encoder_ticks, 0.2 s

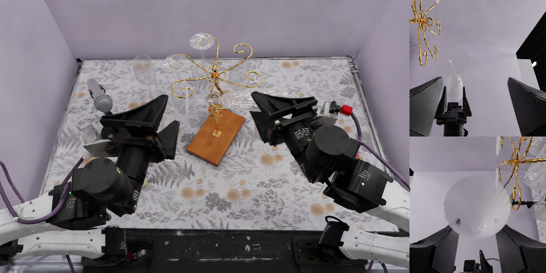R joints 58 50 58 -9 37 91, 227 -75 413, 93 36 0, 0 0 -100, 46. L joints -81 45 60 -9 -70 -91, 177 114 449, 98 -19 5, -2 14 99, 89. Camera -169 26 934, 52 2 -86, 0 -100 -3
2712,2612,2705,1945,2470,3088,46,1128,2558,2733,1949,1253,1012,89

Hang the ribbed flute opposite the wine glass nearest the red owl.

2714,2611,2705,1949,2474,3086,34,1123,2587,2709,1932,1244,1019,90
